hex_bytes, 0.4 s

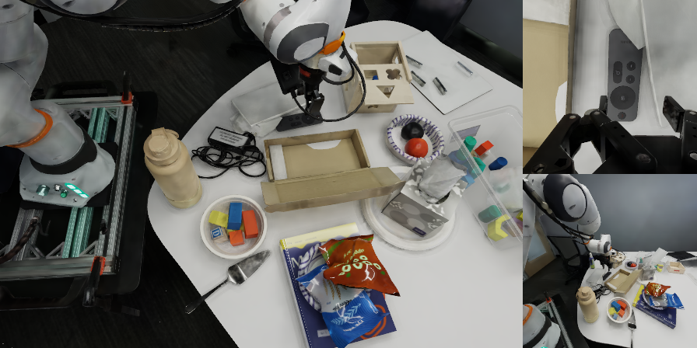R 117 724 584, -3 100 1, -25 -2 97, 64. Camera 804, 0 89 45, 100 0 0

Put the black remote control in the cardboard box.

8017FB7FA7FE7FB7F343C
